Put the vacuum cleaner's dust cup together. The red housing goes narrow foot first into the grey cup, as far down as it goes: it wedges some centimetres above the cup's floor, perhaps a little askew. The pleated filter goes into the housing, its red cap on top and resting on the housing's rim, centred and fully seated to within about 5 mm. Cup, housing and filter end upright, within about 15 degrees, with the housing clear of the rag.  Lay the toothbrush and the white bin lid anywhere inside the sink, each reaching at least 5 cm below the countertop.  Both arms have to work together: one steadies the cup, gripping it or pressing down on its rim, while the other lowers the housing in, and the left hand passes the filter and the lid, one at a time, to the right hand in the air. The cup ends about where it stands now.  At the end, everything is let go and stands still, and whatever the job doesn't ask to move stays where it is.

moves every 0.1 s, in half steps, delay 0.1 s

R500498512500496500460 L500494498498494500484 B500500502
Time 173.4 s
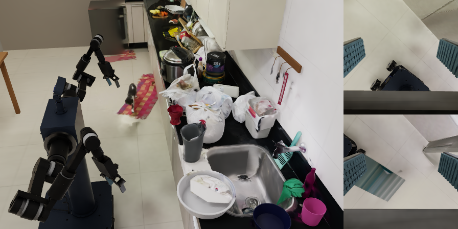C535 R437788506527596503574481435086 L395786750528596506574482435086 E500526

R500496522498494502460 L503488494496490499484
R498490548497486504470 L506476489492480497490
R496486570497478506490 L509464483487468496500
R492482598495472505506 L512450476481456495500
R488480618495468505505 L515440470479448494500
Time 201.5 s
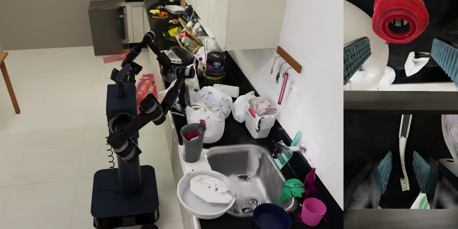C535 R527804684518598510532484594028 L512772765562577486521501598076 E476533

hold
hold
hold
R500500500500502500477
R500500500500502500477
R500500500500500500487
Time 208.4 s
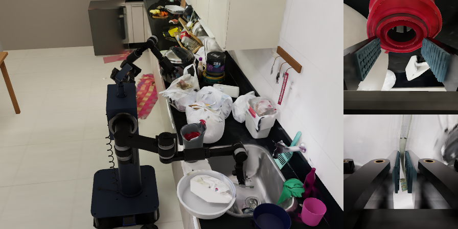C535 R608855572525596510524484596006 L516780763563577486521501598054 E476533

hold
hold
hold
R500500500501500502540
R498500501501500502540
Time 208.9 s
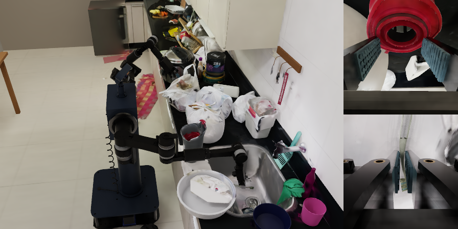C535 R608856572524597510524484596014 L516780763563577486521501598054 E476533

R499500502500500500537
R500500500500500500517
R500500500500502500506
hold
hold
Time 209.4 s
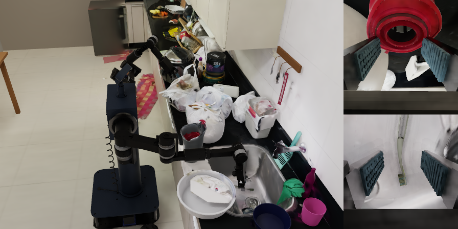C535 R608856573524597510525484596049 L516780763563577486521501598054 E476533

hold
R500488500
R500478500
R498452499 L496488501
R496432499 L493478504
R496404501 L487456506
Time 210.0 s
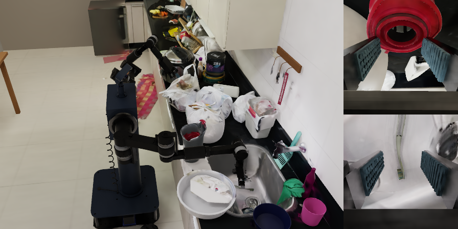C535 R607847573524597510524484596049 L515779763562577487520501598054 E476533

R494382502 L481438505
R490374509501496498500 L456424498507510502490
R484372517503494497500 L435414491514516504490
R474374526503494495500 L428408474516520506490
R466376533502492493500 L425406461516522506490
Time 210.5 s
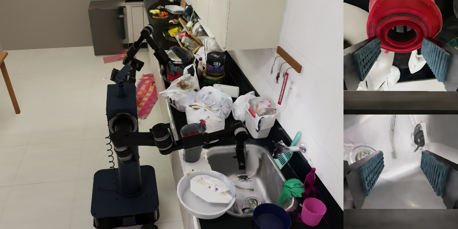C535 R603814576525596512521483596049 L502758762558580486530494595054 E476533

R458380535503490495500 L433412438514524504490
R454382536503490495500 L444418420513526503490
R449386541500488494500 L466430400510524499490
R444388545498488494500 L480442385506524498490
R440392546496488495500 L493456377506524498490
